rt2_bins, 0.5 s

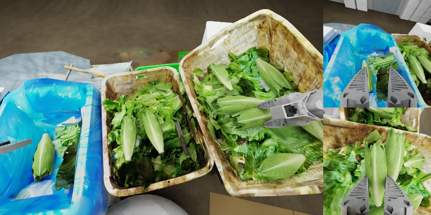R 584 -500 537, 38 7 -92, 91 17 39, 61. L 492 436 520, 62 -11 -77, 2 -99 16, 80. Camera 295 -89 1046, 55 -2 -84, -2 -100 1

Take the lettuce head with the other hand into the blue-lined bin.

0 131 129 147 131 124 130 130 135 85 163 136 115 102 73
